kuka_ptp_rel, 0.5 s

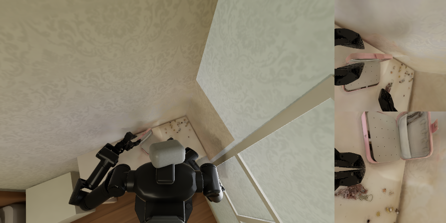R joints 9 -20 32 -126 -11 58 0, 353 -8 39, 55 43 -72, 61 -79 -1, 0. L joints 31 47 15 -147 32 58 -17, 357 217 171, 57 -43 -69, -66 -74 -8, 33. Camera -84 9 1430, 48 -2 -88, 0 -100 2

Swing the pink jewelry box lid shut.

R: PTP_REL {A1 -1.30, A2 -0.50, A3 1.35, A4 1.53, A5 -0.04, A6 -1.83, A7 1.01}
L: PTP_REL {A1 -2.47, A2 1.59, A3 -2.08, A4 1.27, A5 0.14, A6 0.07, A7 -0.84}
L: GRIP(30.4)
